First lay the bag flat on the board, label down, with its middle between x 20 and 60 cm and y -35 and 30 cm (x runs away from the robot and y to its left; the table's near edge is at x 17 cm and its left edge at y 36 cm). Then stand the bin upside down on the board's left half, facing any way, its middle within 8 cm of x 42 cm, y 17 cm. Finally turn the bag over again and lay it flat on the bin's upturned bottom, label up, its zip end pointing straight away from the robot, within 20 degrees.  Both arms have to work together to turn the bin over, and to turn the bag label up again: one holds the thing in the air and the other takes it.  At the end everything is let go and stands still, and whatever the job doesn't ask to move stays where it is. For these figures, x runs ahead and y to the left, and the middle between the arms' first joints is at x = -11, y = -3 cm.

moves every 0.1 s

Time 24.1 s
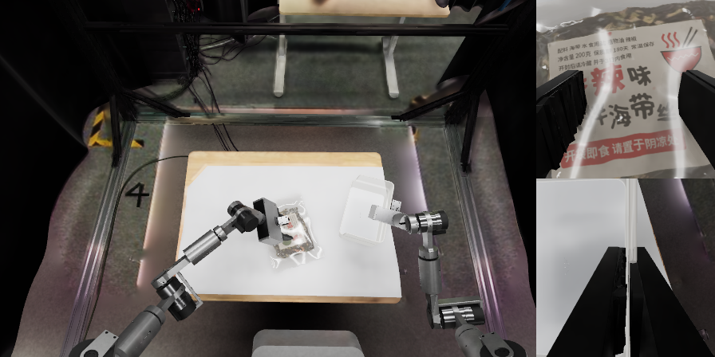C562 R597793367508590543595506469002e614767282 L514817363553584509518499402061e427752302

L497502494500487500500
L497501494500487500500
L497502493500487500500
L498502494500487500500
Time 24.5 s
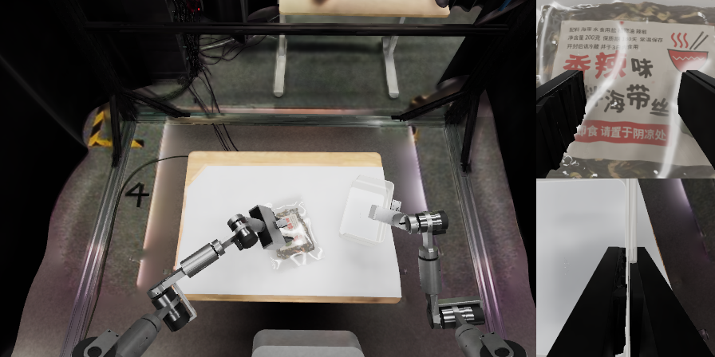C562 R597793367508590543595506469002e614767282 L512817361550584520539499408061e424758296

L498502495500490500500
L499501497500494500500
L499502498
hold
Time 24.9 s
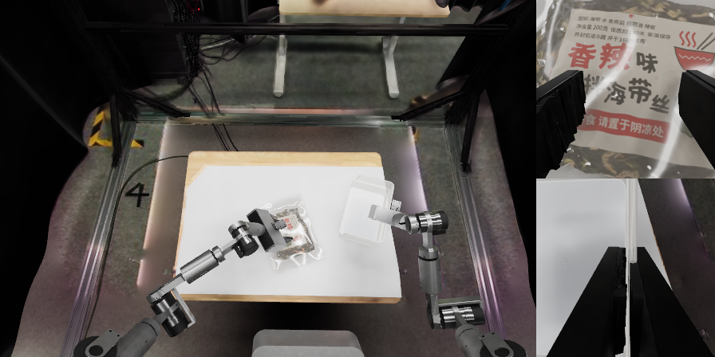C562 R597793367508590543595506469002e614767282 L511817361548584525546500411061e423760294

hold
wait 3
L500493500
L500485500
L498475502500499499500
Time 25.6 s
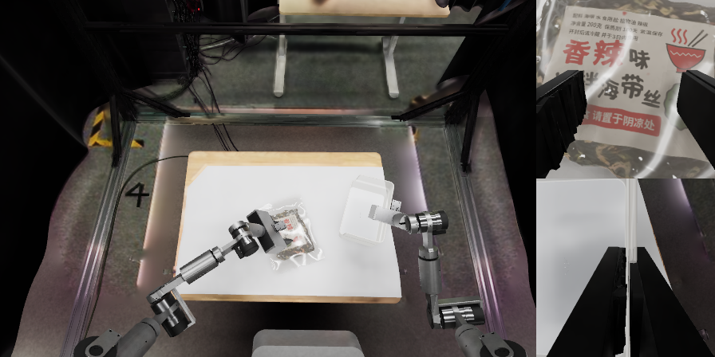C562 R597793367508590543595506469002e614767282 L511815359547585523546498411061e422760294

L496468503499498497500
L485474511496493491500
L476482516494488487500
L468489519492485484507
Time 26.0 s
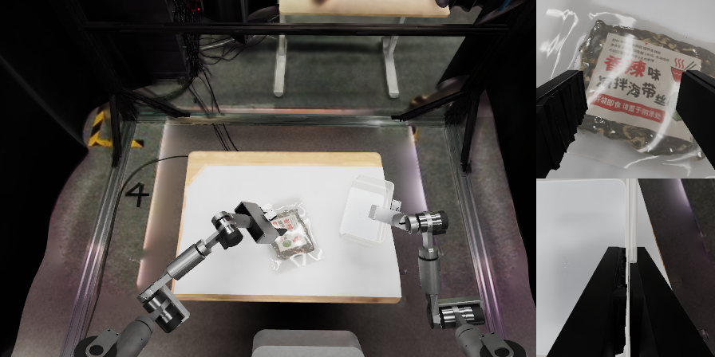C562 R597793367508590543595506469002e614767282 L504803364557579524556484419063e415761294

L463494521490484482507
L462495522491484482505
L465495521491484482500
L473497515493489487500
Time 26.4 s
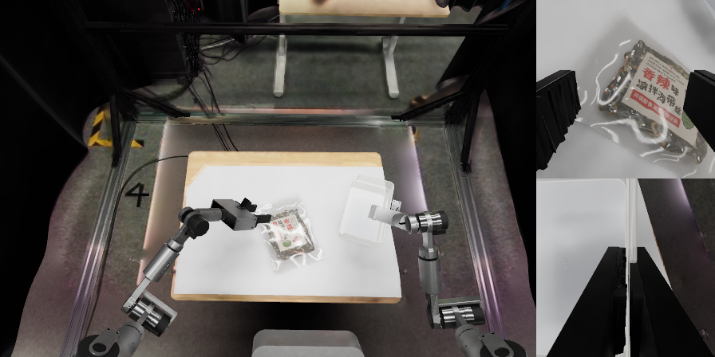C562 R597793367508590543595506469002e614767282 L491801372570566528564459435070e405764290

L482498510496493492500
L492499505498496496500
L498499501
hold
